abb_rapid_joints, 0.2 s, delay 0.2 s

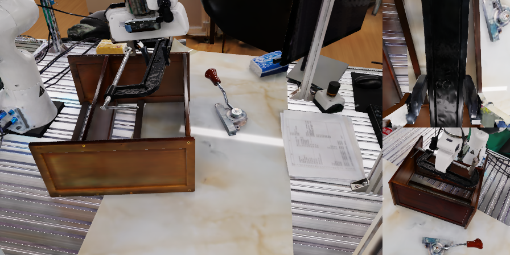R joints -8 -22 9 -148 5 136 -53, 445 4 275, 14 0 -99, 99 8 14, 45. Camera 695 -801 782, -14 73 -67, 98 19 0
MoveAbsJ [-8.0,-21.6,8.5,-148.4,4.9,136.0,-53.3], vmax, fine, tool0;
g_MoveTo 45.5;

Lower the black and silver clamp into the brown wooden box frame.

MoveAbsJ [-7.2,-16.6,8.6,-157.0,6.1,156.1,-53.8], vmax, fine, tool0;
g_MoveTo 0.7;
